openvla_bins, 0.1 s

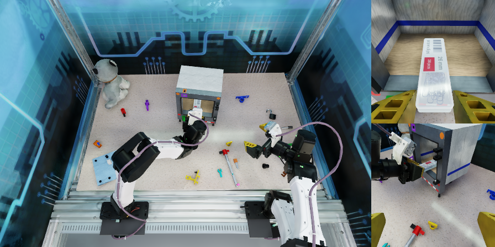R 271 47 852, -66 -43 62, 72 -61 34, 93. L 48 -31 1030, 13 -63 76, 99 11 -8, 35. Camera 984, -1 -51 -86

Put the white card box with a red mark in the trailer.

128 128 128 128 128 128 255 128 126 130 128 128 128 78
